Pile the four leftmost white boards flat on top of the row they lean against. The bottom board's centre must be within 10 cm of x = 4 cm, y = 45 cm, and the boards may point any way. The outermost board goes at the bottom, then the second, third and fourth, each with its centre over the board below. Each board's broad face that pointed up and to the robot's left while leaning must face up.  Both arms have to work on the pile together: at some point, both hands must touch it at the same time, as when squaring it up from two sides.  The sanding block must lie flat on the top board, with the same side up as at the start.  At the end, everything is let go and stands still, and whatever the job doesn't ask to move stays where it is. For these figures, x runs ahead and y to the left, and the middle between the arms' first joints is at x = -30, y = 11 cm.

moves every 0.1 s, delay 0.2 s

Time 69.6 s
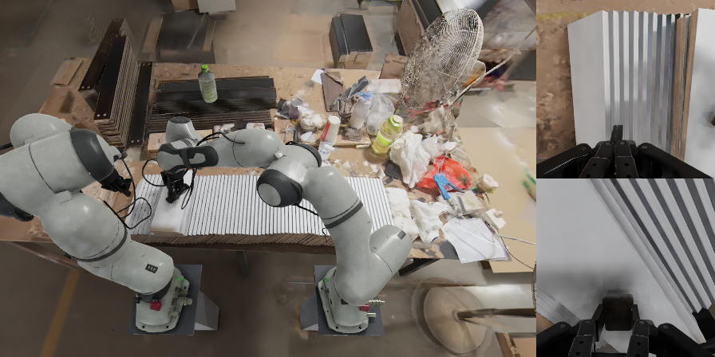C560 R402767381477590463581496441033e514664347 L359762381522597493598478499000e396615319

R500489500500500500519
R501477500500499500511
R510478499502496501470
R518490499504494501468
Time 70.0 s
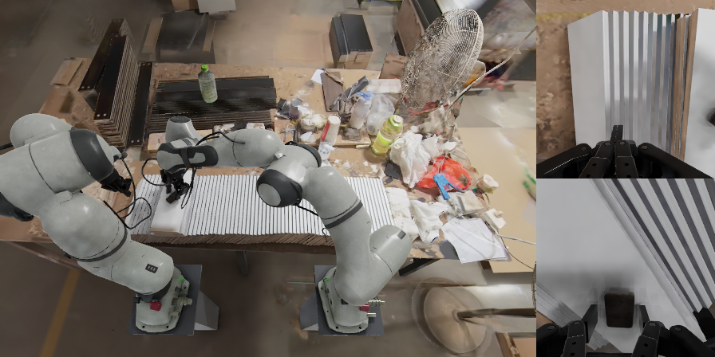C560 R402765381477590464581497441051e515663346 L359762381522597493598478499000e396615319

R529503499508490503472
R533503498511487504482
R537500497511487504493
R537501498511486504500
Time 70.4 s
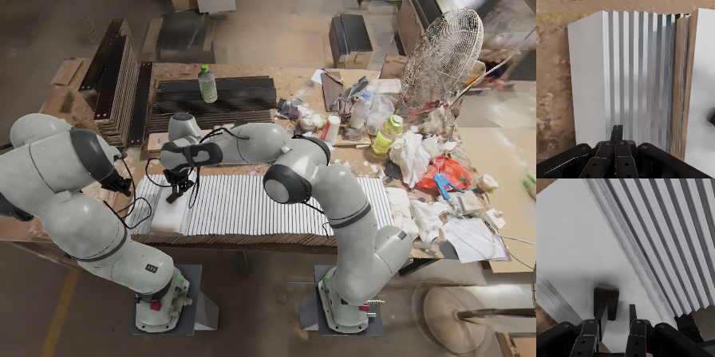C560 R410761381479593469587504451024e519653344 L359762381522597493598478499000e396615319

R533504499510487504500 L512510500
R531505499510487504500 L524519501
R518515498510488503480 L534527502
R507524498510489503480 L533528503
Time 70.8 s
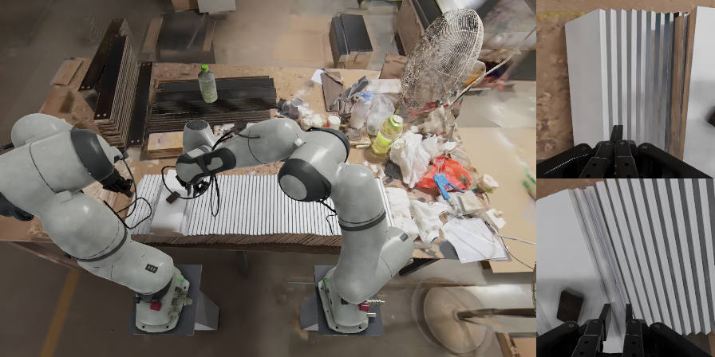C560 R424762380479596480595515472020e527641340 L362764381522597492597478499000e397615320

R494533499509489503484 L531524502
R491536501509489503494 L529521501
R488526502505493502500 L525514502
R486517501502497501500 L522510502
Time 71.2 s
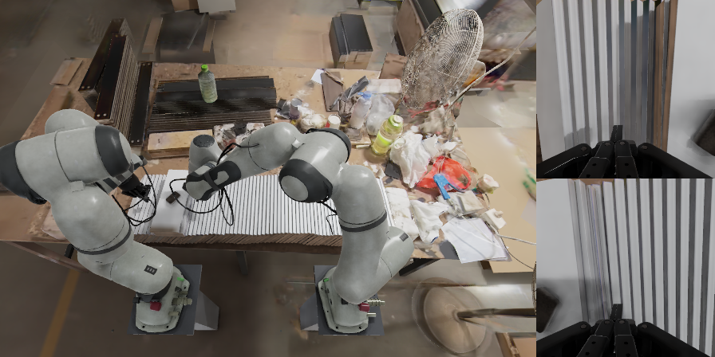C560 R427772379478597490597521491000e527641340 L376774381522597492598478499000e402617327

R489505502 L515505502
R493502501 L510503500
R495500500 L506501500
R494501500 L507500501
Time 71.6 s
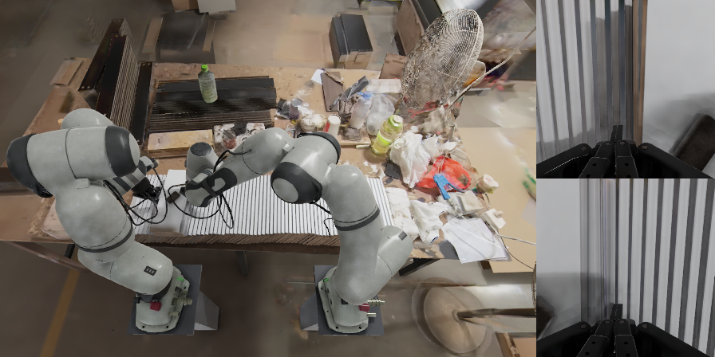C560 R422778380477597493597523496000e523646341 L384778381522597492598478499000e405618329

R494501501 L509500501
R494502500 L509501500
R494501500 L509501500
R492501500 L510500501
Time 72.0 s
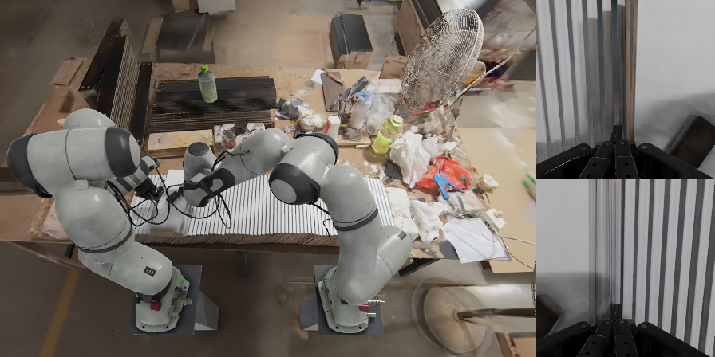C560 R421778380477597493597522496000e522647341 L386778381522597492598478499000e405618328

R493501500 L507500501
R493501500 L507500500
R493501500 L507500500
R493501500 L507500500
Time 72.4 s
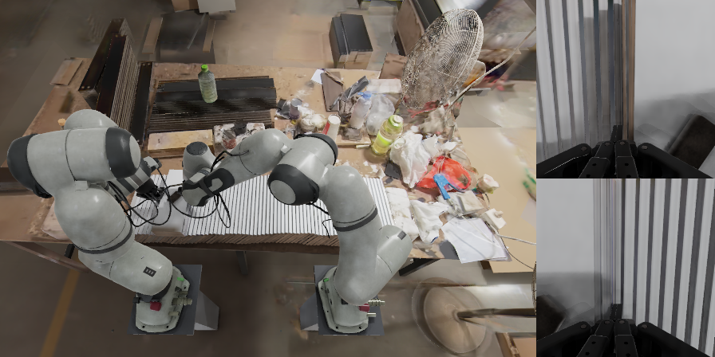C560 R420778380478597492598522496000e521647341 L387778381521597493598479499000e406618328

R493500500 L507500500
R493500500 L507500500
R493500500 L507500500
R493500500 L507500500
R505498500 L495498500
R516496501 L483496500
R523485500 L477484500
R521474499 L480474499
R514458497500500500540 L489458500500500500540
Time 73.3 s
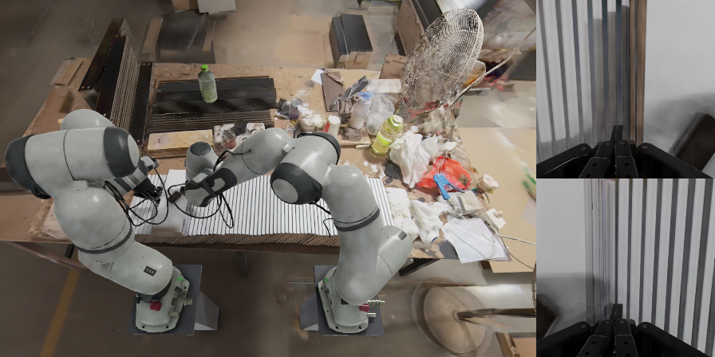C560 R424777380478597493597522496000e524644340 L383776381521597493598479499000e404617326

R514450497500500500540 L488449498500500500540
R513444498499500500540 L489443497499500500540
R513445498499500500540 L489443497499500500540
R510454498499499500540 L492454499499500501540
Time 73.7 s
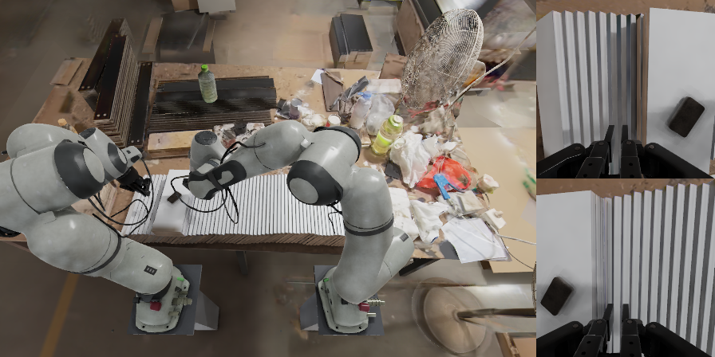C560 R430759380477597494597523496018e532633334 L377759382522597494598478499015e394613307

R508463497499499500540 L495463499499500500540
R504483498499500500540 L497483498499500500540
R501496499499500500537 L499494500499500500540
R499504499499500500527 L502502500499501500531
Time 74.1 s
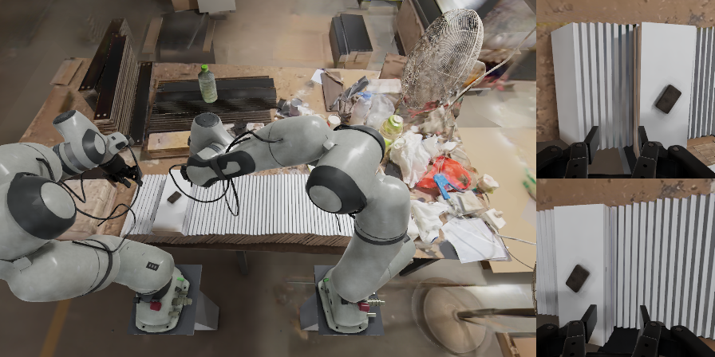C560 R434741380477597494597523496056e540625327 L373741381522597494598478499052e390613289

R498502500500500500517 L501502501499501500522
R499500500500500500508 L500500501500500500513
hold
hold
